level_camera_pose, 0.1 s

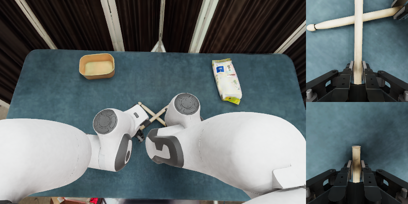R 85 808 197, -3 100 4, -65 1 -76, 16. L -59 808 188, 20 97 16, 62 0 -79, 14. Camera 837, 1 93 37, 100 -1 0
R521702299497600504435501424016 L485702297520597516562500421014

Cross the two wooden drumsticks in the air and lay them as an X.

R521703299496600503435500424000 L485702298520597516561500421000
